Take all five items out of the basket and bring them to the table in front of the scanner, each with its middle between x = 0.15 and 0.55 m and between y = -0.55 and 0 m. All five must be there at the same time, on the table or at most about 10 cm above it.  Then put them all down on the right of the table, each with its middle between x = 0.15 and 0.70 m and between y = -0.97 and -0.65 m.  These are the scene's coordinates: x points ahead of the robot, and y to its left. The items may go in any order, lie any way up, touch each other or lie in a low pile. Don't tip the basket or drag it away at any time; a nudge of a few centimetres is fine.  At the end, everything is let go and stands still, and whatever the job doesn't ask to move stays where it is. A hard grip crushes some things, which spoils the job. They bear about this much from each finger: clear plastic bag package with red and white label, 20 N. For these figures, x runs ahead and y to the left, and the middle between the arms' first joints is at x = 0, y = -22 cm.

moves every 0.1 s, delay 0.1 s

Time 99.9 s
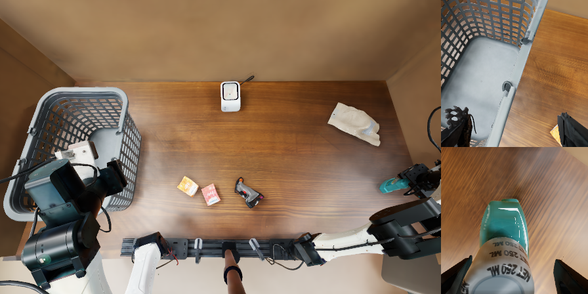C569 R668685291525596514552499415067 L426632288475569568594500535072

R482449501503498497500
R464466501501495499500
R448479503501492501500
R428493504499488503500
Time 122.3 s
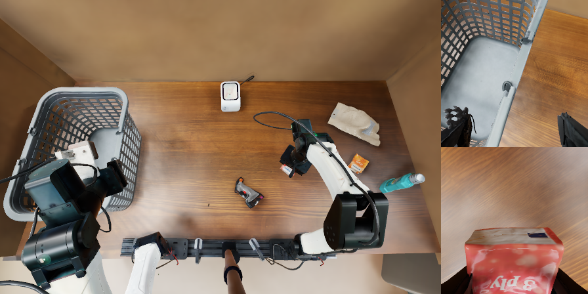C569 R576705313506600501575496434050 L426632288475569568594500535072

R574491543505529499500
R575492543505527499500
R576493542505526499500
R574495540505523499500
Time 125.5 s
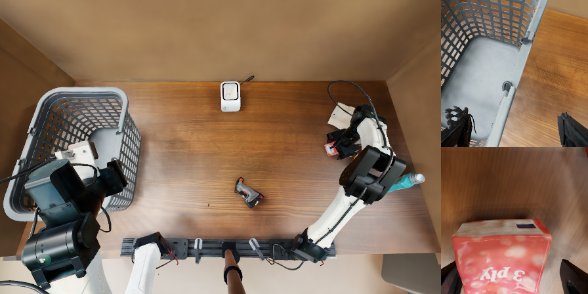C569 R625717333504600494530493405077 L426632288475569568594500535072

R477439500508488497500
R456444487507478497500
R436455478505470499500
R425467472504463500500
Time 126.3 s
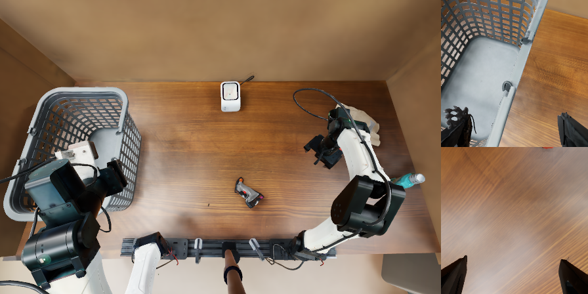C569 R592700317506600499571495430074 L426632288475569568594500535072

R430479473505457502500
R433481474504458502500
R434483473503458503500
R437485472503458503500
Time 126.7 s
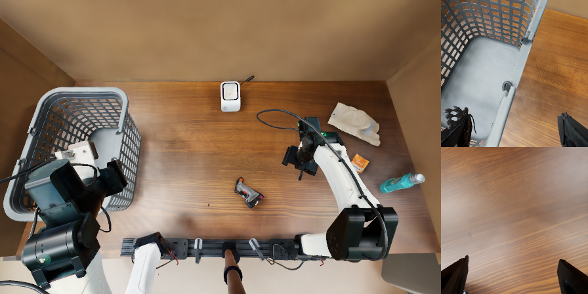C569 R567696307505600504596496472073 L426632288475569568594500535072

R439485471502458503500
R442486471502458503500
R443487471502459503500
R446488471501460503500
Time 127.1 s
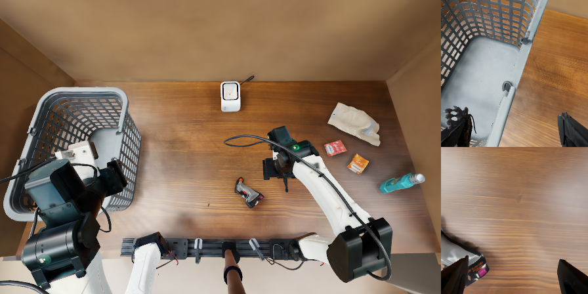C569 R548694298502600506599497515073 L426632288475569568594500535072

R447489471501460503500
R453492474501464504500
R457494477501467504500
R465502481500473503500
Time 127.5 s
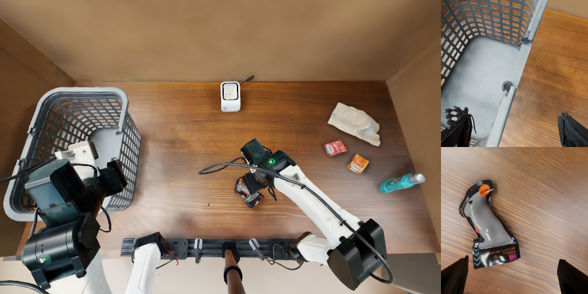C569 R533694290500600506586497550073 L426632288475569568594500535072

R469510485500477503500
R479514490499484503500
R488514491498489502500
R492506494499493502500
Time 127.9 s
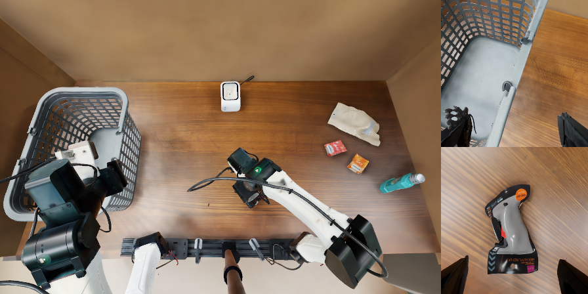C569 R527699288498600506577497563073 L426632288475569568594500535072

R493500494499494502500
R492497495500495503500
R492497496500495503500
R493496496500495503500
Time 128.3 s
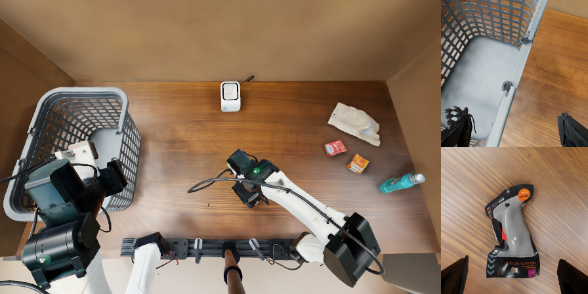C569 R527700287499600506577497564073 L426632288475569568594500535072

R493496496499495503500
R494496497500496502500
R495496498500498502500
R497496499
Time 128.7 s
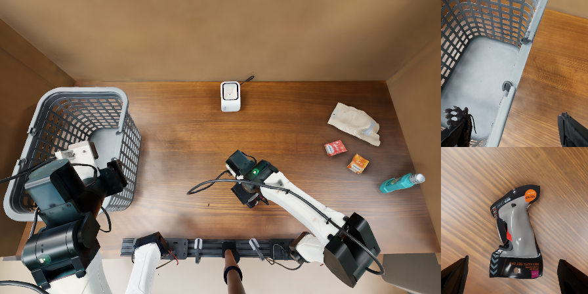C569 R525700286497600505574499567073 L426632288475569568594500535072

R498496501
R499496501
R499496501
R499496502
R499496502
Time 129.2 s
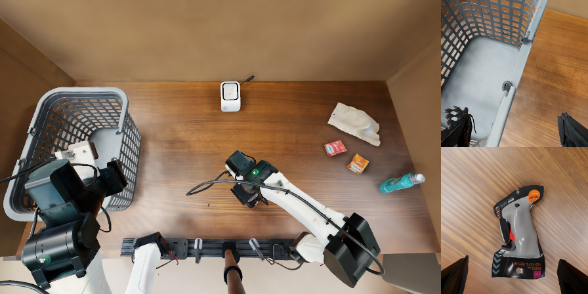C569 R525700286497600504574500567073 L426632288475569568594500535072

R499497501
R499497501
R499498502
R499498501
hold
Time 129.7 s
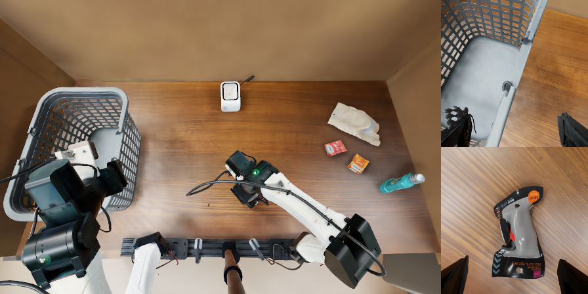C569 R525699286496600505574500567073 L426632288475569568594500535072

hold
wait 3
R499510501
R498520502
R499536502
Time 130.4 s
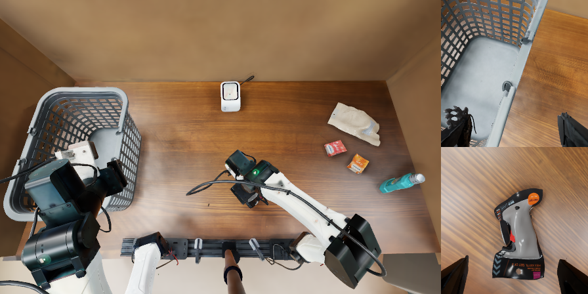C569 R524699287494600507574500567073 L426632288475569568594500535072

R504552496497500497500
R508555492495500495500
R509548490494500495500
R508537491495500495500
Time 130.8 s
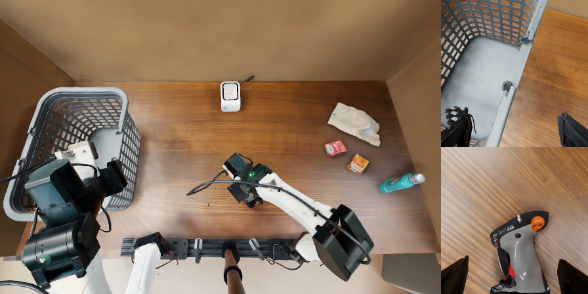C569 R521711289492599509574500567073 L426632288475569568594500535072

R509532491496500496500
R509525491496500496500
R510520490496500496500
R509516491496500496500
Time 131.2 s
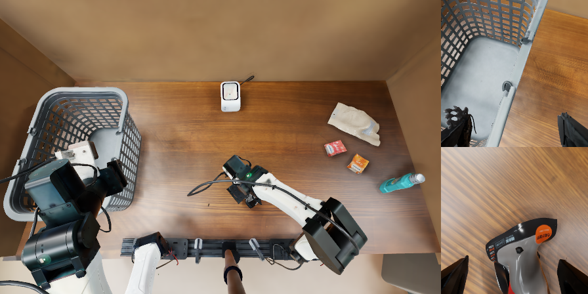C569 R521715289493599508574500567073 L426632288475569568594500535072

R509516491496500496500
R509515492496500496500
R509515492496500496500
R507512493497500497500
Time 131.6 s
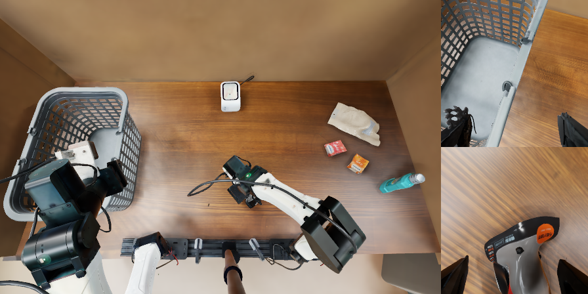C569 R523717288495600506574500567073 L426632288475569568594500535072

R504507496
R502503499
hold
hold
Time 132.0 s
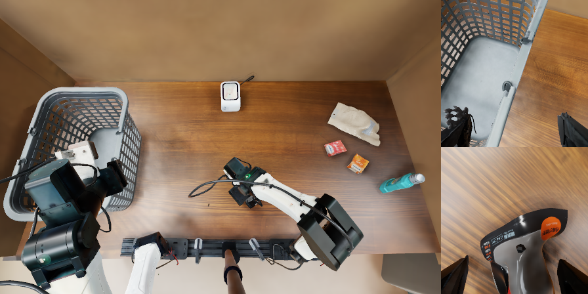C569 R524719287496600505574500567073 L426632288475569568594500535072

hold
R500500500500500500460
R500500500500500500460
R500500500500500500475
R500500500500500500483
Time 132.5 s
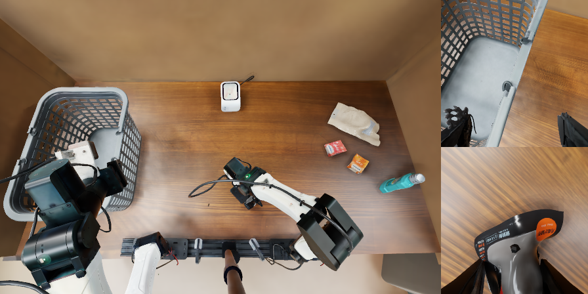C569 R523719287496600505574500567043 L426632288475569568594500535072

R500500500500500500484
R500500500500500500484
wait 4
R500490500
R500480500
R504466502501502501490
R504452507503503503490
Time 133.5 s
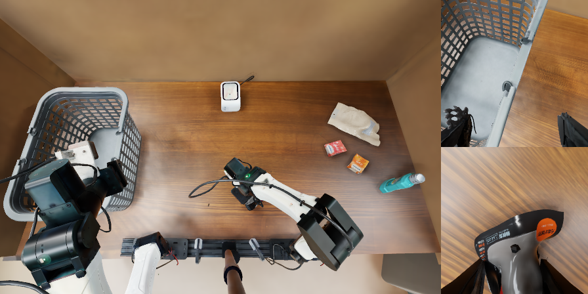C569 R526718285499600501574500567043 L426632288475569568594500535072

R514449515507509506490
R529456518507514506490
R552468515505522504490
R566478511504527502490
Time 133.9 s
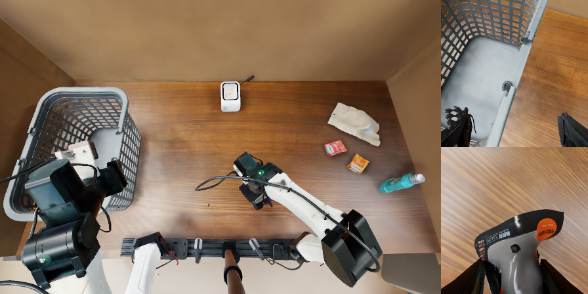C569 R536705288497600504583500556043 L426632288475569568594500535072

R574487506502531501490
R574491504502533500490
R571493503502533500490
R570493502502533500490
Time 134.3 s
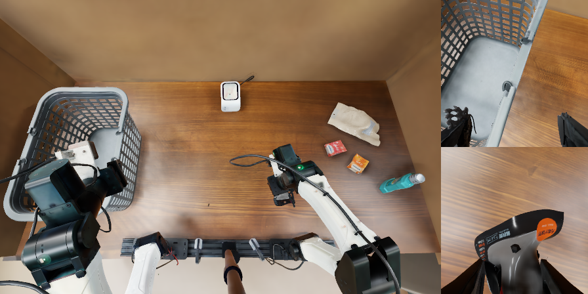C569 R558703290499600506597500524043 L426632288475569568594500535072

R570494502501533500490
R570494502501533500490
R572495502501532500490
R575494505501532500490
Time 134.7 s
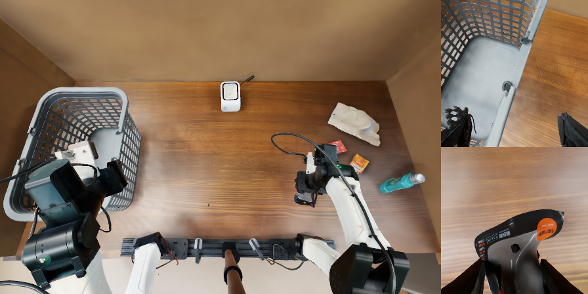C569 R586704289502600504597500476043 L426632288475569568594500535072

R579492510502530499490
R581491513504527498490
R577494513504523498490
R573496512504519498490
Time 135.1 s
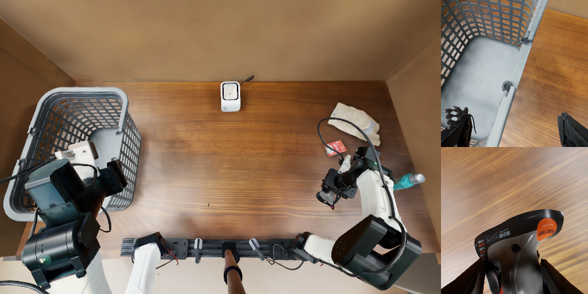C569 R608704289502600502585499447043 L426632288475569568594500535072

R561505511504514497490
R552511511504510497490
R533517508502505498490
R522520507502502498490
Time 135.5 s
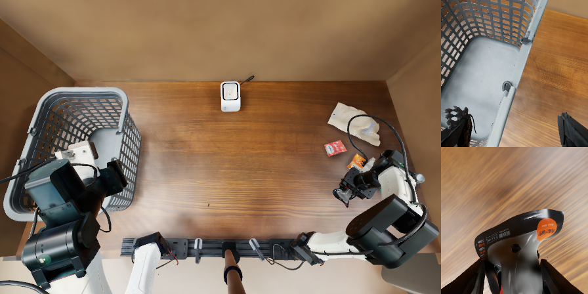C569 R626710291503600502574499433043 L426632288475569568594500535072

R513517505502501498490
R508516501
R503514497
R502513496
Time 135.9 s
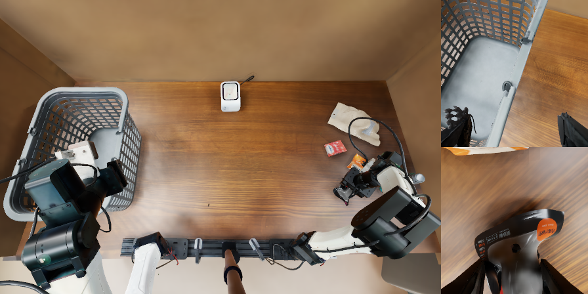C569 R630717293505600504573499432043 L426632288475569568594500535072

R502507497
R502502497
R502501497
R502501497
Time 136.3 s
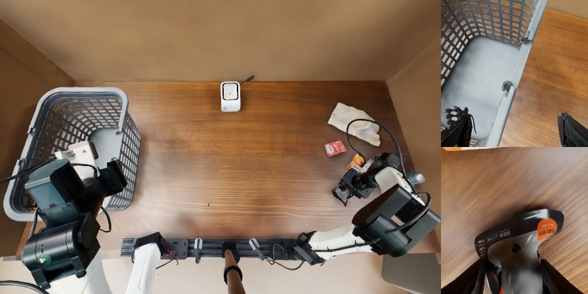C569 R630719293505600504573499432043 L426632288475569568594500535072

R502501497
R502501497
R502501497
R502501498
R502501498
R501501498
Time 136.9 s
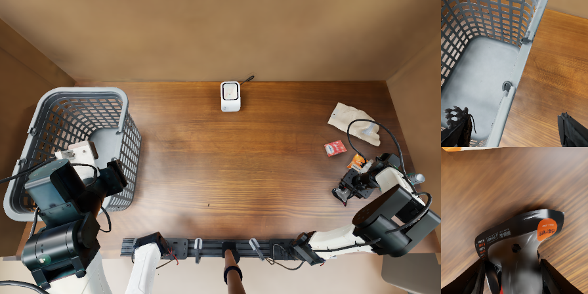C569 R630719293504600505573500432043 L426632288475569568594500535072

R501501498500500500526
R501501498500500500526
R500501499499500500517
R500499502
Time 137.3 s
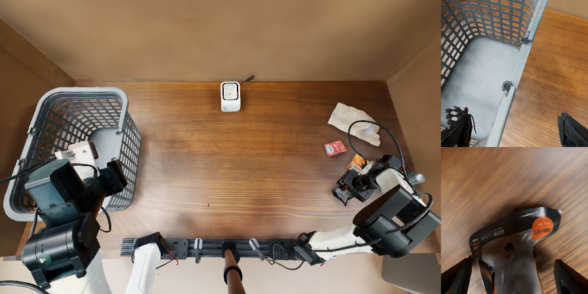C569 R630720292504600505572500431067 L426632288475569568594500535072

R501498502
R501497503
R500488503
R500479502
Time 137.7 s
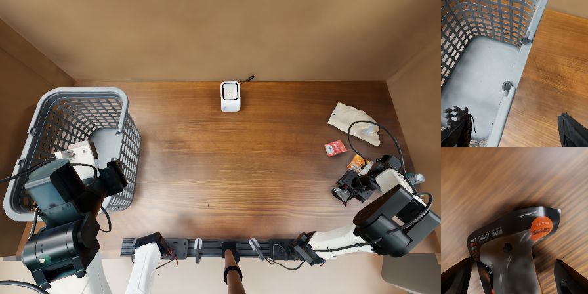C569 R630720292504600504572500431068 L426632288475569568594500535072

R502462503
R506447506504500496500
R509437509506500494500
R508435509506500494500
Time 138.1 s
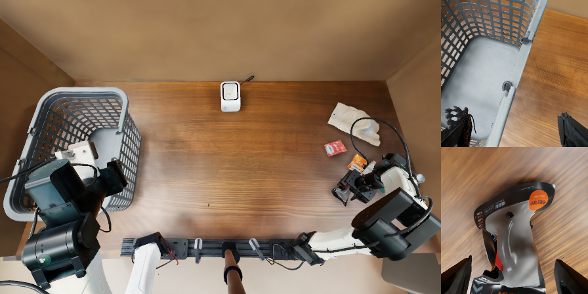C569 R628709290500600501572500431068 L426632288475569568594500535072

R507444508505499495500
R506452507505499495500
R505462506505500496500
R504468505504500496500
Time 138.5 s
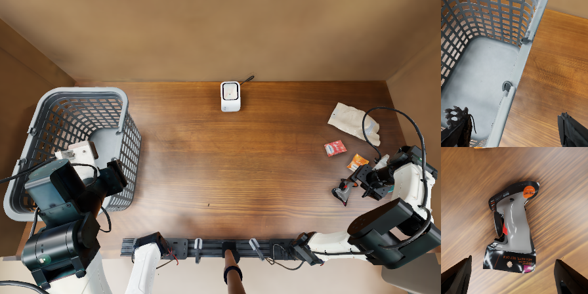C569 R629698291501600502573500431068 L426632288475569568594500535072

R503476505504500496500
R503481505504500496500
R503484504504500496500
R503484504504500496500
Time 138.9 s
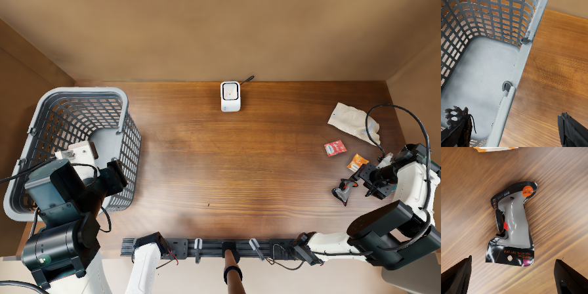C569 R629695291502600502573500431068 L426632288475569568594500535072

R503484503504500497500
R503484503504500497500
R503487504503500497500
R501492503
R500497501
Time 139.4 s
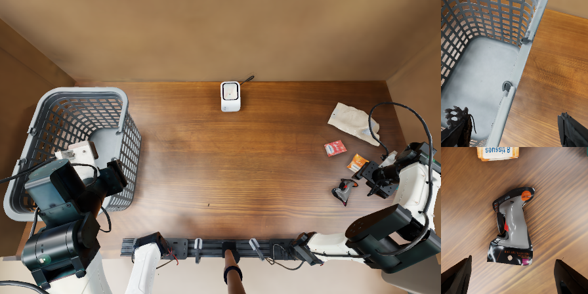C569 R630691292505600505573500431068 L426632288475569568594500535072

hold
hold
hold
hold
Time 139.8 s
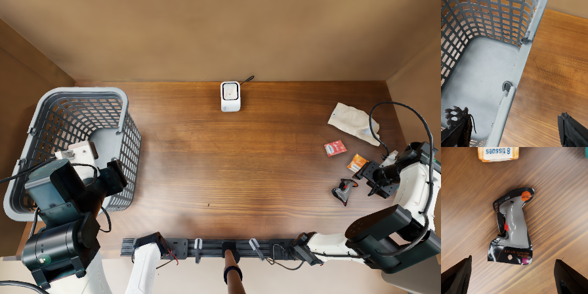C569 R630691292505600505573500431068 L426632288475569568594500535072

hold
hold
hold
hold
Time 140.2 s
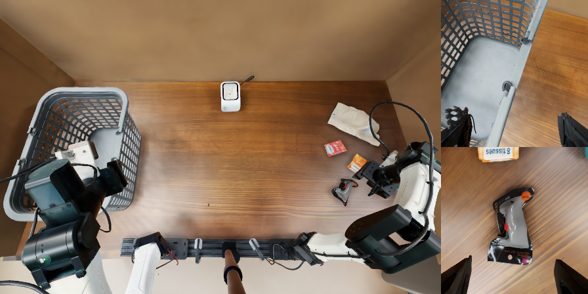C569 R630690292505600505573500431068 L426632288475569568594500535072

hold
hold
hold
hold
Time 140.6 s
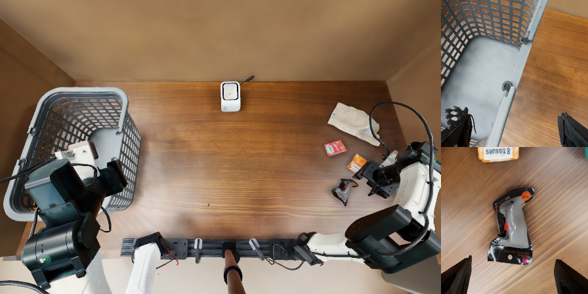C569 R630690292505600505573500431068 L426632288475569568594500535072

hold
hold
hold
hold
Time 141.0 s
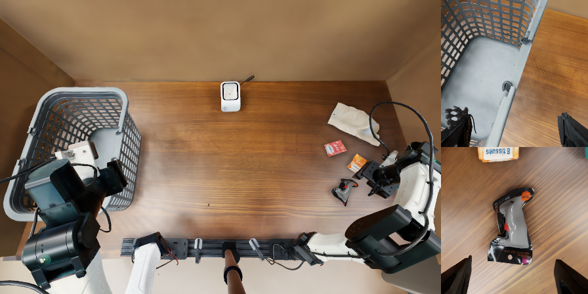C569 R630690292505600505573500431068 L426632288475569568594500535072

done
